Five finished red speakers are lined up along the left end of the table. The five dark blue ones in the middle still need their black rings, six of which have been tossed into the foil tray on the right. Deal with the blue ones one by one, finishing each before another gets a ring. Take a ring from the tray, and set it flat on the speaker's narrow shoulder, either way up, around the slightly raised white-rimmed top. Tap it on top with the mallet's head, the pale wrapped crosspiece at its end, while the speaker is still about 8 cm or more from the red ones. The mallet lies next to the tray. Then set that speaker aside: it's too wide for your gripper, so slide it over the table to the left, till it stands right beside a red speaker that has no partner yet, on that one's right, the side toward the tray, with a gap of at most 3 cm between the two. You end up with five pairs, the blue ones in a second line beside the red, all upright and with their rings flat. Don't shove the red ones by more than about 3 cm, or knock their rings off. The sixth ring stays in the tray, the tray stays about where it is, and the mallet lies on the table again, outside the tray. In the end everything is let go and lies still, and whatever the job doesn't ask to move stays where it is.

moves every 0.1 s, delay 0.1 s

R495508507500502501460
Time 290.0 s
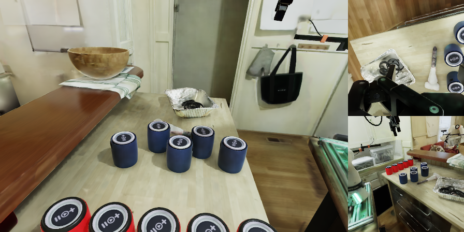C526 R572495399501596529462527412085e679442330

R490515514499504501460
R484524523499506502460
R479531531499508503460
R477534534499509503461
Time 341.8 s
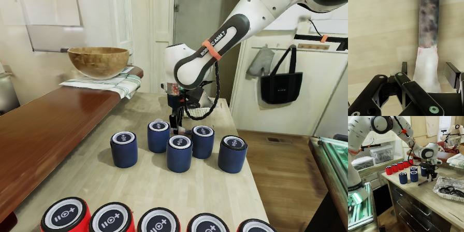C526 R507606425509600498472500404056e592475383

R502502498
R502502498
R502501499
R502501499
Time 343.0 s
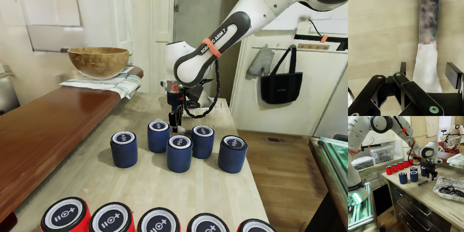C526 R506600426508600499472501404057e593472381

R507425494496512498466
R510437490495519499469
R512449490494525499480
R517462487494528499490
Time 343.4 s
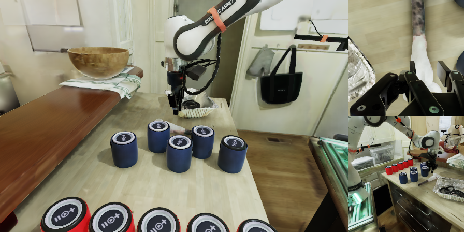C526 R506580425507600496460499408023e598464378

R522470484494529499500
R529477479494529499500
R535481474494529499500
R540485470494530499500
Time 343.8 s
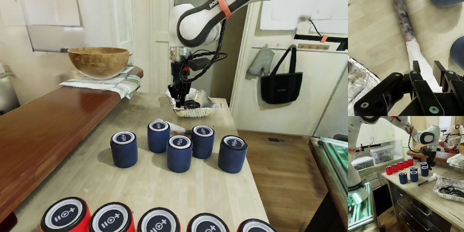C526 R510574422505599490438495422023e603459376

R543488468494530500500
R544491467495530500500
R545492467495530500500
R545492467495530501500
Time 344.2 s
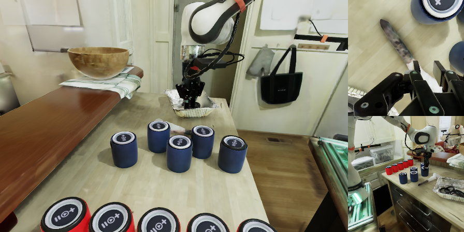C526 R520574415502599484419492442023e610452372

R544491467496530501500
R544490467496530501500
R544490467496530501500
R544490467496530501500
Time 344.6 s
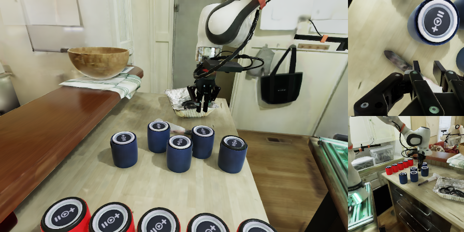C526 R530574407496598480406489467023e619445367

R543490468496530501500
R543490468496530501500
R542490468496530501500
R542490468496530501500
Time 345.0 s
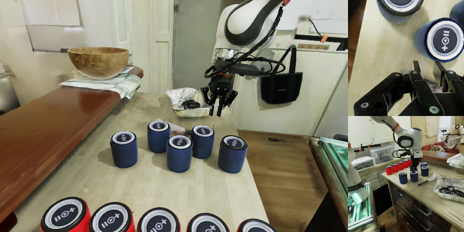C526 R541574400489597478401488494023e628440360

R541490468496530501500
R530490475497522501500
R526492476497521501500
R522494478497521501500
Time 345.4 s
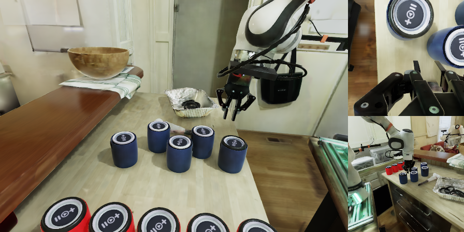C526 R551573394484596478402488518023e637437354

R518496480498519501500
R515500483498518501500
R511502485498517501500
R508503487498516501500
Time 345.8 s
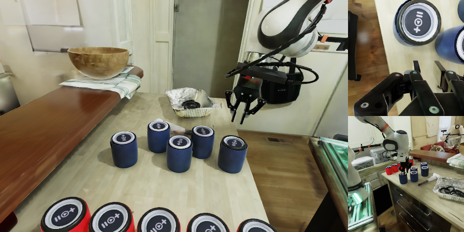C526 R556575390480596479407488534023e641436351

R506503489498514501500
R503501490498511501500
R500500491498510501500
R499501492498509501500
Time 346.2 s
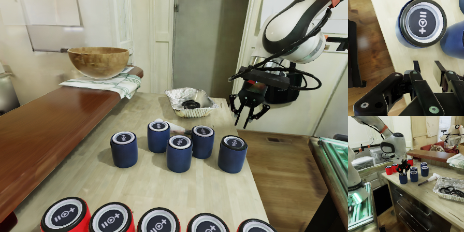C526 R558577389477595480411488544023e642436351

R498502493498509501500
R497502493498508500500
R497501494499507500500
R496500494499505500500
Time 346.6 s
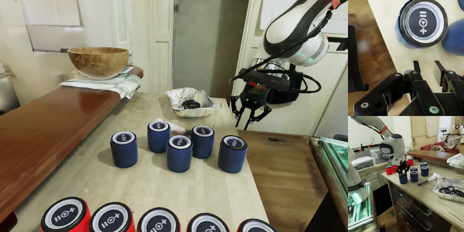C526 R559579388476595481414488549023e642436351

R495499494499504500500
R495499494499503500500
R495498495
R495498495
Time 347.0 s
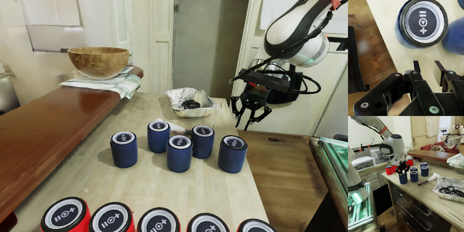C526 R559579388475595481414488550023e642436350

R496498496
R497498497
R498499499
hold
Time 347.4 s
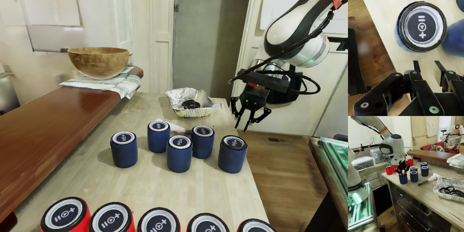C526 R558579387475595481415488552023e642436350

R499499501
R499499502
R499499502
R500499502
R500499501
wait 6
R500512500
R500524500
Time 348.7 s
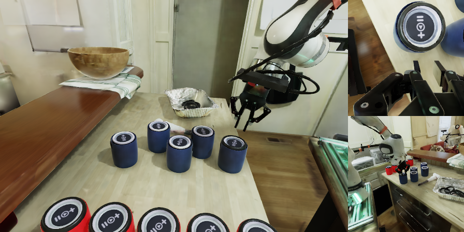C526 R558578387475595481416488552023e641436351

R500539500
R501551501
R500547500
R499550501501498498500
